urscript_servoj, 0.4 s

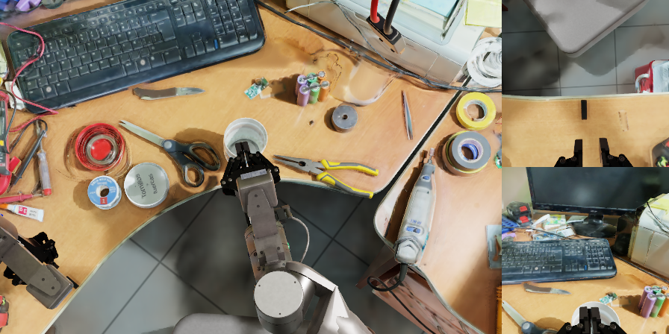R joints 13 10 -64 -104 26 22 -53, 432 91 170, 92 28 -28, 29 -96 -1, 3. L joints -103 90 133 -100 1 -30 -65, 238 398 58, -18 -25 -95, -82 58 1, 17. Camera 115 57 1264, 26 2 -97, 7 -100 0
servoj([0.2230, 0.1753, -1.1170, -1.8081, 0.4595, 0.3850, -0.9242]) # right
rq_move(244) # right
servoj([-1.7939, 1.5664, 2.3207, -1.7501, 0.0256, -0.5156, -1.1300]) # left
rq_move(192) # left

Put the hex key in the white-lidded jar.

servoj([0.3008, 0.1341, -1.1464, -1.5445, 0.3494, 0.0909, -0.8423]) # right
rq_move(255) # right
rq_move(195) # left
